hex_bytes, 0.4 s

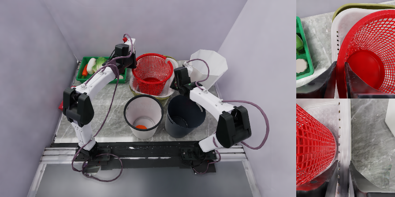R 182 695 524, 3 62 78, 94 25 -23, 20. L -73 614 632, 33 45 83, 94 -14 -30, 16. Camera 864, 2 86 51, 100 -2 0

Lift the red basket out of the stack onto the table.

800800800800800800FFF9B583271F8147F681DFFF
